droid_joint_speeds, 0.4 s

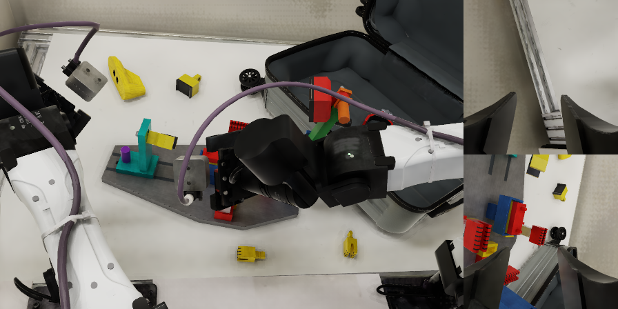R joints 82 94 72 -21 34 -46, 172 94 199, 64 53 -55, 59 12 80, 53. L joints 27 39 44 -46 11 54, 203 405 198, 76 17 -62, -27 -79 -55, 47. Camera -252 190 710, 63 -15 -76, -8 -99 13

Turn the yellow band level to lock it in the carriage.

[-0.16, 0.57, 0.37, 0.23, -0.16, 0.10, 0.31, 0.21, -0.04, -0.05, 0.01, -0.05, -0.11, 0.45]
